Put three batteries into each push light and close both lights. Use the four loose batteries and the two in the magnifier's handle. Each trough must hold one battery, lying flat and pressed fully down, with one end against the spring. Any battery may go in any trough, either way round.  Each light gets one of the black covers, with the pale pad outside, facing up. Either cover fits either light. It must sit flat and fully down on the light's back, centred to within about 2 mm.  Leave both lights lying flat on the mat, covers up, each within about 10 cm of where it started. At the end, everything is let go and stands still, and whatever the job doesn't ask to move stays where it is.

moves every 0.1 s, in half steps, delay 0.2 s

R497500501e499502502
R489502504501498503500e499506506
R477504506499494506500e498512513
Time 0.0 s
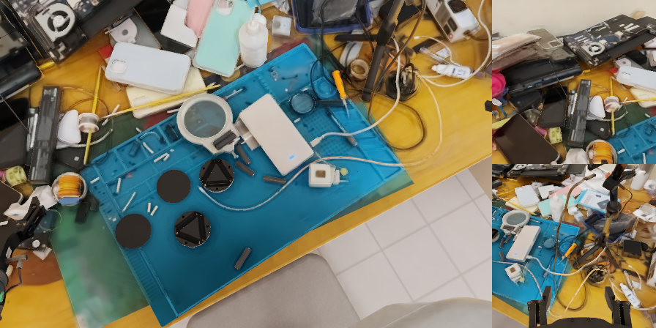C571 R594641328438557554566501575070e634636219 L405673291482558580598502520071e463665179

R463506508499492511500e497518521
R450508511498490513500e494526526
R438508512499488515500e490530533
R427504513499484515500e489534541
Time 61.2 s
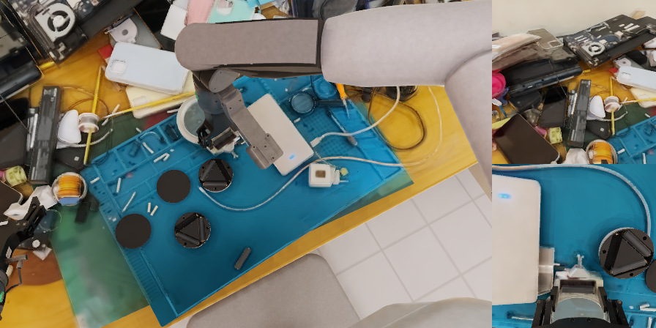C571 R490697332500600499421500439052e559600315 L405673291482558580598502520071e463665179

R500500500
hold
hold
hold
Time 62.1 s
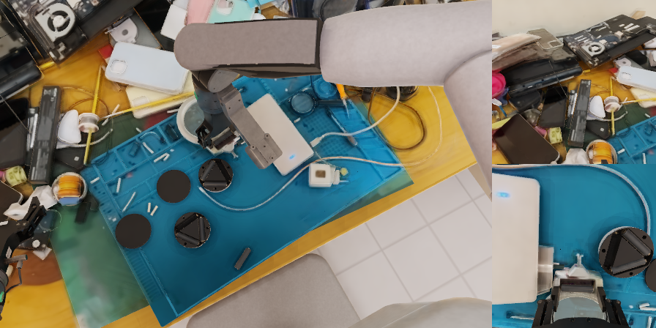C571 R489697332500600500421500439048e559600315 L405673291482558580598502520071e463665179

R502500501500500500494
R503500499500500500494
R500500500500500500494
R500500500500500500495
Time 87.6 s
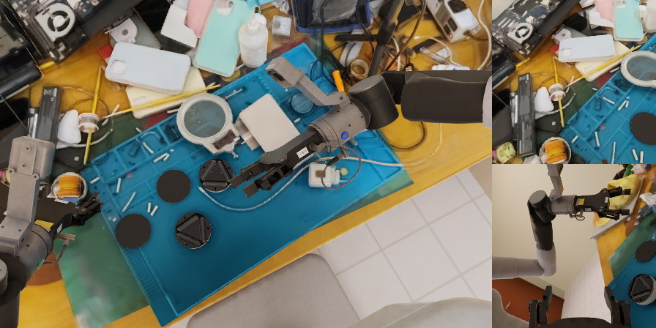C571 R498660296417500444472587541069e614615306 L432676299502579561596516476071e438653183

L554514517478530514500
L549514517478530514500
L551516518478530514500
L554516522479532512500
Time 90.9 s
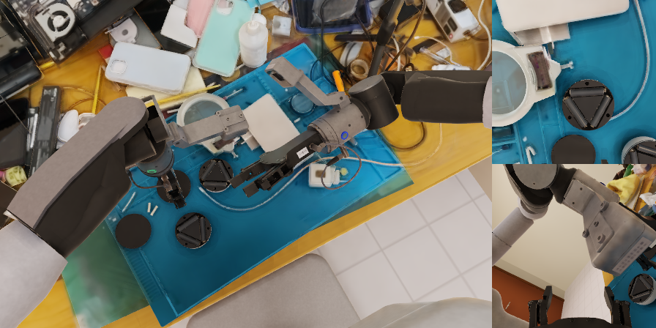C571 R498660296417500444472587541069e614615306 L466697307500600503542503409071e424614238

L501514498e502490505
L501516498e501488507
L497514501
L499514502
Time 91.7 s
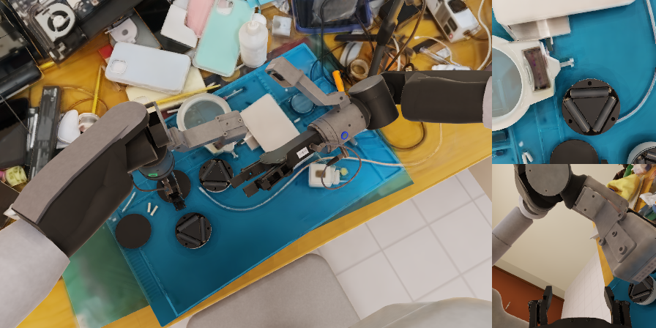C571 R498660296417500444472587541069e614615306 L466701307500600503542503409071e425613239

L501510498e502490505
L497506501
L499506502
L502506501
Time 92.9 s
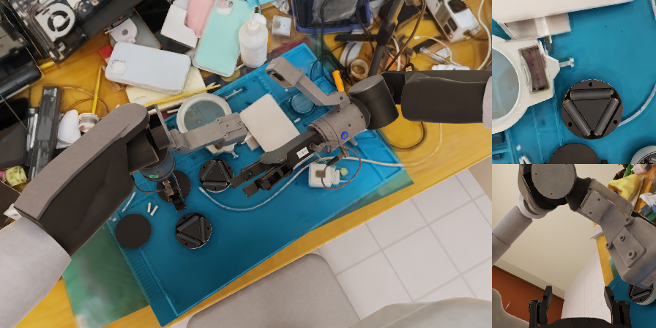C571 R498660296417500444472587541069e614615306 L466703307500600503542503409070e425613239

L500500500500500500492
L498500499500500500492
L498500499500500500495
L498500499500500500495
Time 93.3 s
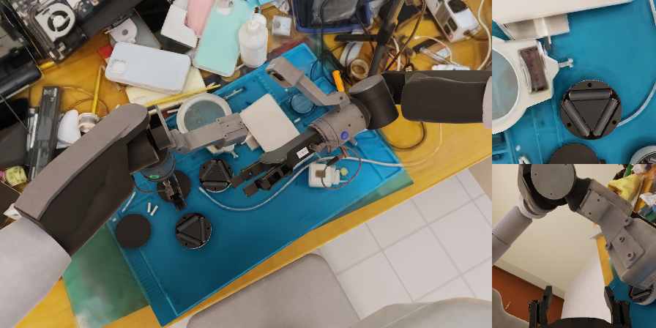C571 R498660296417500444472587541069e614615306 L466703307500600503542503409066e425613239

L498488499500500500506
L498476499
L499444502
L502420501
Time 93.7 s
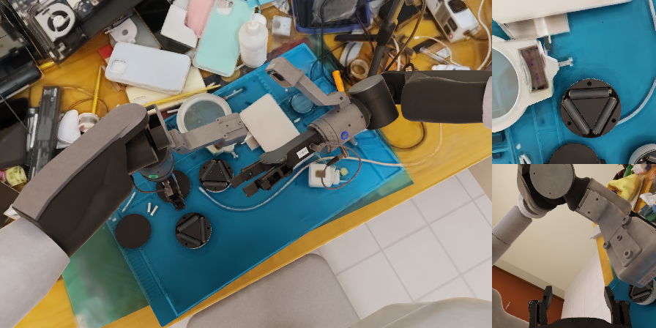C571 R498660296417500444472587541069e614615306 L466701307500600503542503409066e424611239

L500442504
L500476504
hold
hold
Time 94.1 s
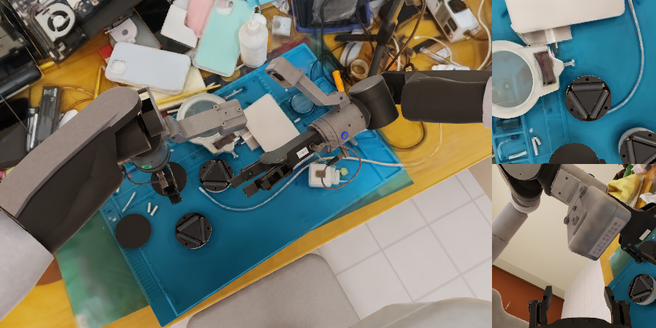C571 R498660296417500444472587541069e614615306 L466691307500600504542503409066e422606237

L517490488510502489500
L531482477521506479500
L535478468524506474500
L535478468524506474500
L534478472527508473500
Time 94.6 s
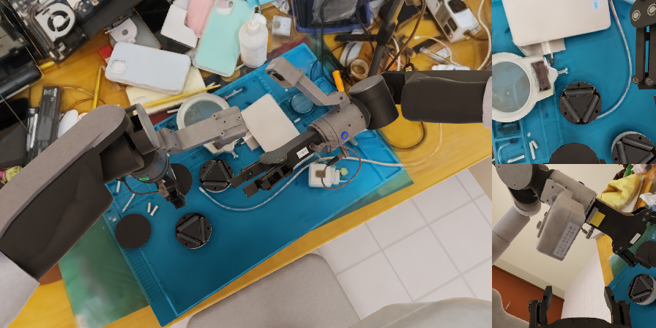C571 R498660296417500444472587541069e614615306 L471687304511598515540509409066e418609228

L532478471525508472500
L529478472524506474500
L527476476524506474500
L526478475524508474500
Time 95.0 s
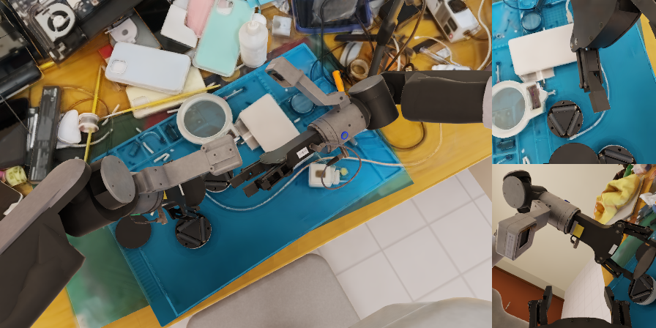C571 R498660296417500444472587541069e614615306 L477682299530590531537519409066e413614211

L522478477526506475500
L520480477523506476500
L519480478523506476500
L516480481524506474500
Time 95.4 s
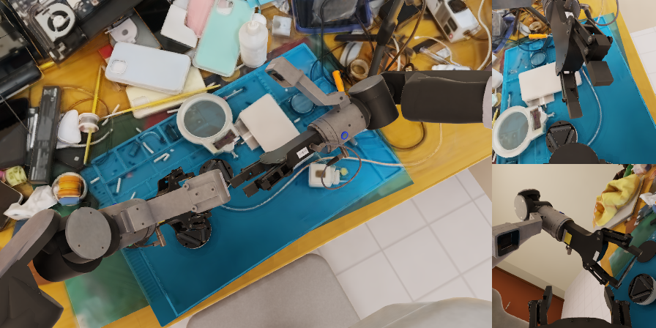C571 R498660296417500444472587541069e614615306 L483677295548576544536529411066e411615196

L516480481524506474500
L512482484523506476500
L510482485523506476500
L506484487523506476500
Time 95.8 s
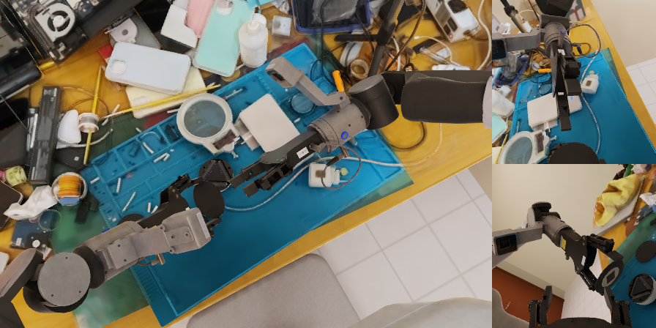C571 R498660296417500444472587541069e614615306 L487671292563556554538538416066e411614186

L506484487521506475500
L507484490521506475500
L504484491523506476500
L504484495523506476500
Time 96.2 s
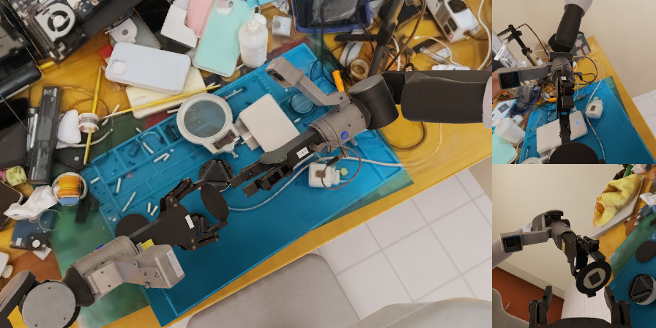C571 R498660296417500444472587541069e614615306 L489666290575533558541545421066e412615183

L506484496523506476500e511536505
L504482497524506474500e511542510
L503480499524506474500
L502492501513504486500
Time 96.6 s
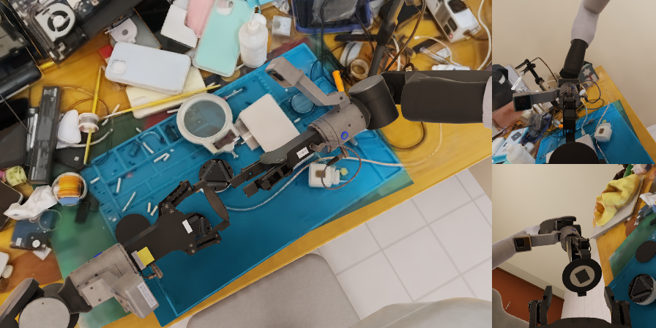C571 R498660296417500444472587541069e614615306 L489661288581508558546551428066e413620183

L501502503
hold
hold
hold
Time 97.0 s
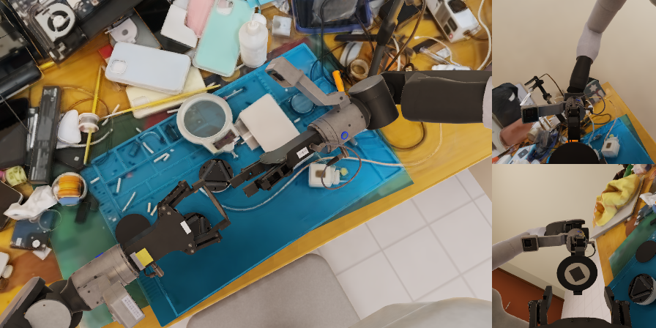C571 R498660296417500444472587541069e614616306 L489660289582500557548553430066e414623185

R492500494
R485500490
R481498489499498502500
R483498489
R485498490
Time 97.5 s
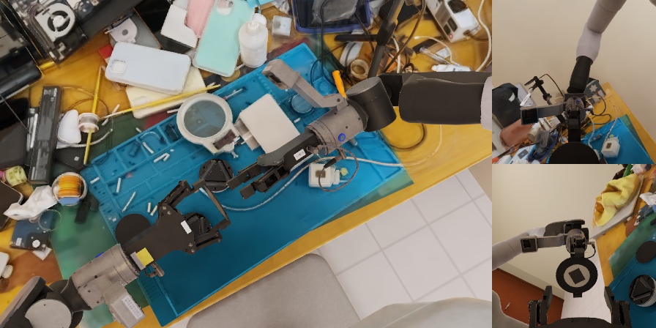C571 R496660294417499444472587540069e613616306 L489660289582500557548553430066e414623185

R491498496
R492498494
R490500493
R488500492
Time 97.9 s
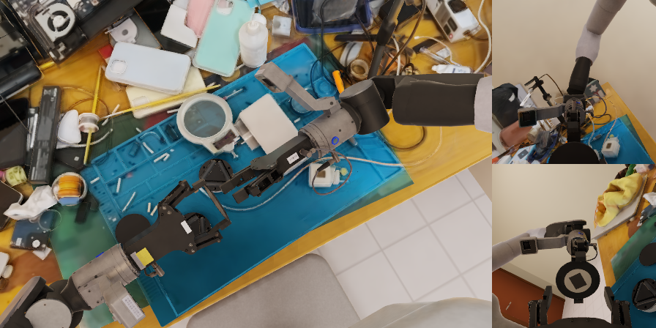C571 R494660293418499443472587540069e611617307 L490660289582500557548553430066e414623185

R490498493
R492498494
R492498494
R492500494
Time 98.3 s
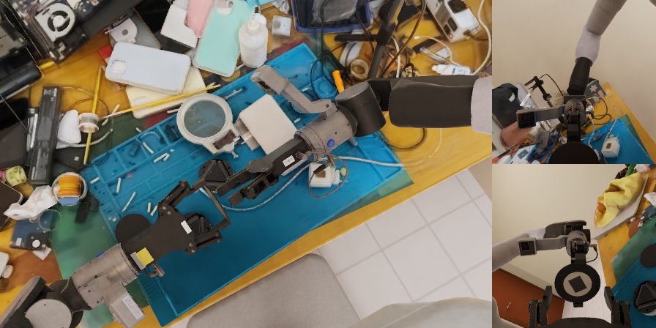C571 R492660292418499443472587540069e611617307 L490660289582500557548553430066e414623185

R494498495
R495498497
R495498497
R493500496
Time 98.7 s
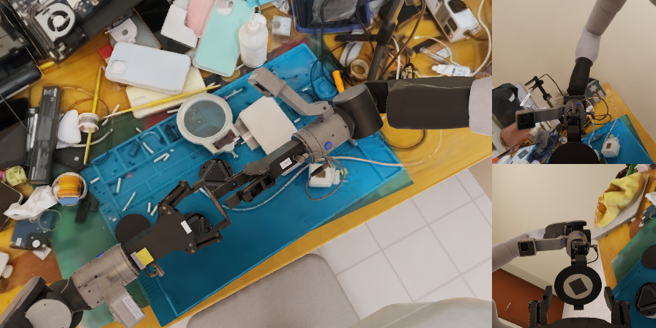C571 R491660291418499443472587540069e610617308 L490660289582500557548553430066e414623185

R493500496
R494498495
R494498495
R494498495
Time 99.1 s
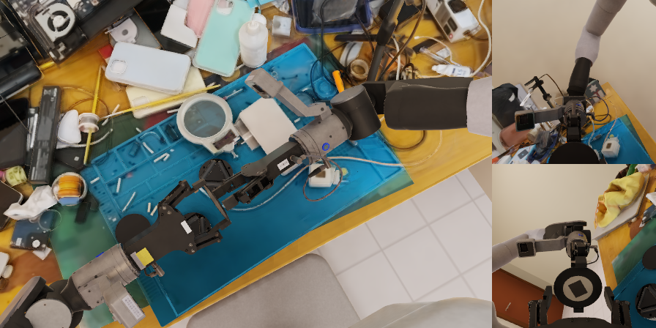C571 R490660291418499443472587540069e609618308 L490660289582500557548553430066e414623185

R495500497
R495500497
R493500496
R495500497
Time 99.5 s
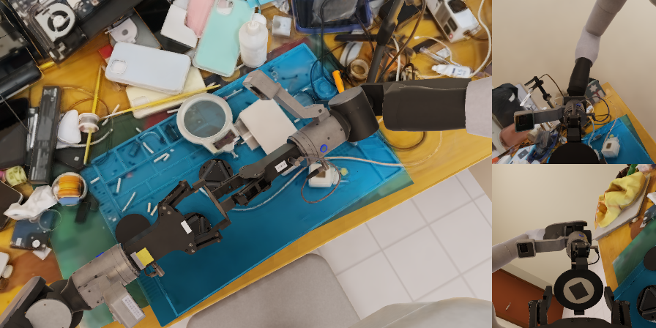C571 R489660290418499443471587540069e609618308 L490660289582500557548553430066e414623185

R496498498499500502495
R498498499499500502495
R498500499500500500492
R498498499500500500492
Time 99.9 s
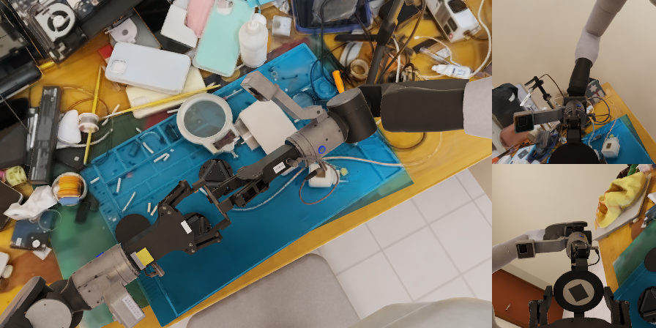C571 R488660290418499443471587540066e609618308 L490660289583500556548553430066e414623185

R500498500500500500495
R500498500500500500495
R500498500500500500506
hold
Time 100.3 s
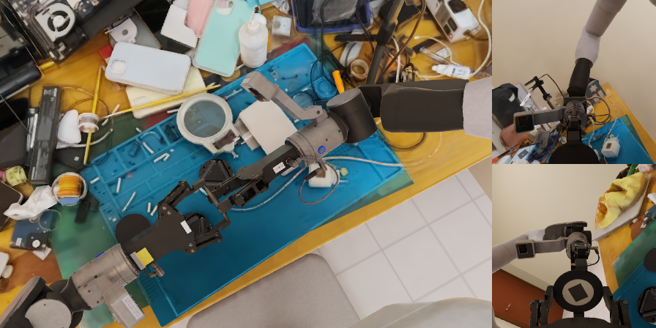C571 R488660290418499443471587540065e609618308 L489660289582500557548553430066e414624185

hold
hold
L500500500500500500514
L500500500500500500505
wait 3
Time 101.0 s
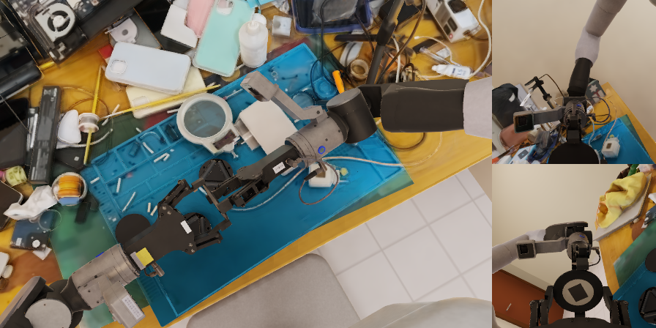C571 R488659289418498443471587540065e609618308 L489660289582500557548553430069e414623184

hold
L477500484
L453500468
L447506476497506514500
L459508493498514528500
L463500507501516534500
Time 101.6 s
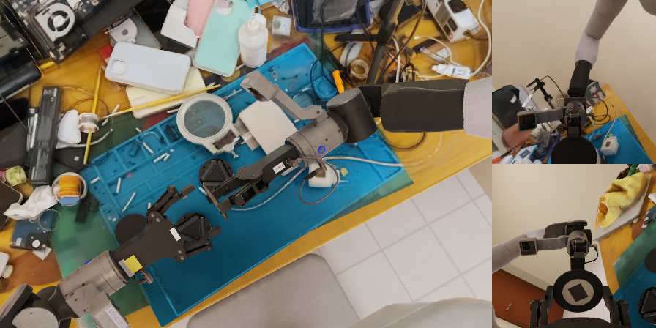C571 R488659289418499443471587540065e609618308 L484661284584503554544553428070e414620183

L463500508501516534500
L463502507501516534500
L463502507501516534500
L463506507501518534500
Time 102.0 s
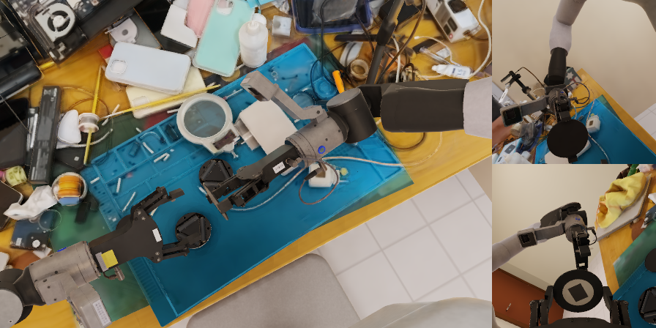C571 R488659289418499443471587540065e609618308 L478662284587524543521561423070e412616184

L465506507501518534500
L470508507501518534500
L471508508502518532500
L471510508500518531500
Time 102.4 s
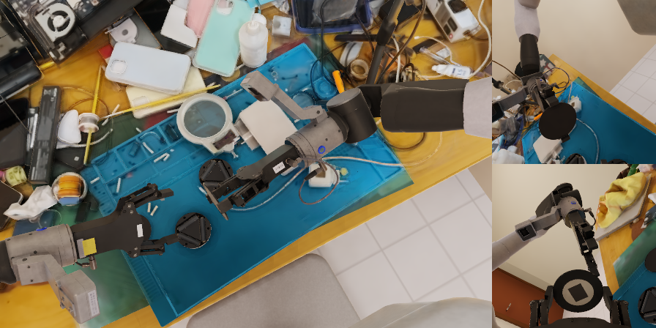C571 R488659289418499443471587540065e609618308 L471665284584545531496562422070e411614188

L472512507499518533500
L472512507501518534500
L474514507502518532500
L474518507500518531500
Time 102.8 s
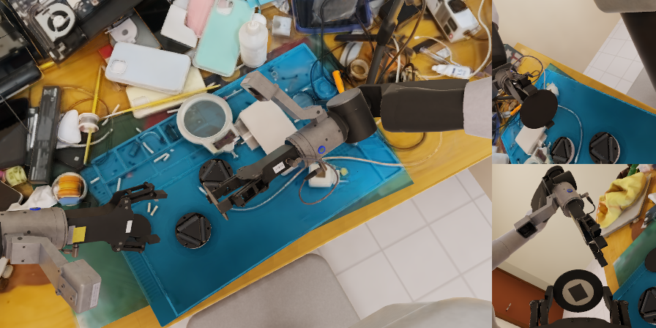C571 R488659289418499443471587540065e609618308 L466669285574564520471558424070e410613194

L475520506499518533500
L476522504499520533500
L479522503500520531500
L479524503500520531500
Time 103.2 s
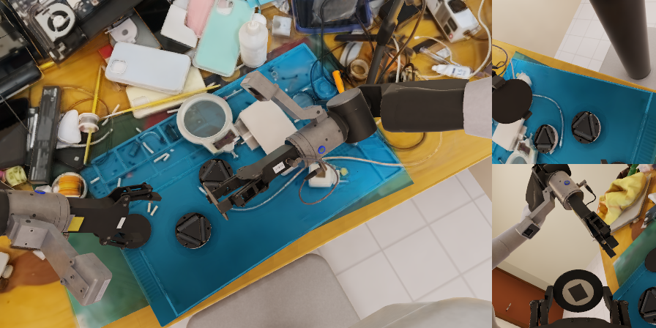C571 R488659289418499443471587540065e609618308 L460673285559580511448548429070e410612200

L479526503499518533500e499472535
L483528503499520533500e499468538
L479528501499520533500
L482532500499520533500
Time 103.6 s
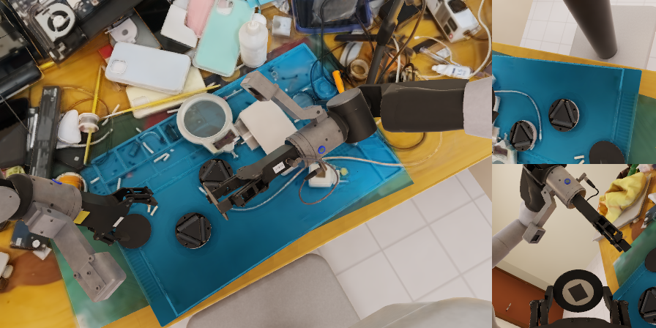C571 R488659289418499443471587540065e609618308 L456679286540592504430533437070e411610207

L482534500499520533500
L487534500498520530500e506476538
L488530501498516526500e506468538
L487520500498512521500
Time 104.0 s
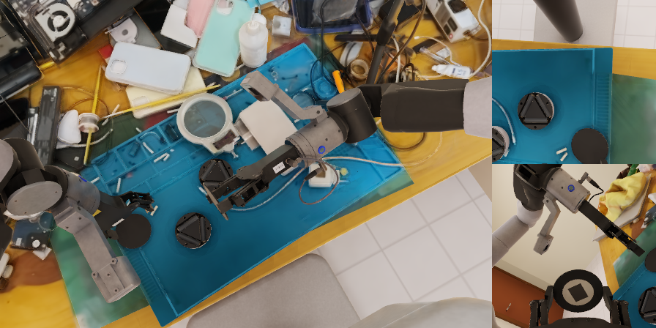C571 R488659289418499443471587540065e609618308 L452687286518598500416515447070e411608213

L491516500498510517500
L494516499499508515500
L496516498499508511500e505472522
L496514498499508511500e506464525
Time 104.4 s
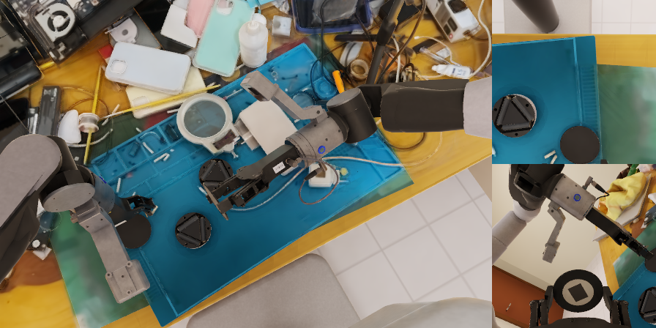C571 R488659289418499443471587540065e609618308 L449690286504600498412503453070e413604218

L488510501500506513500
L494510499499506511500
L497504496498504504500e506474516
L499496497e505464513
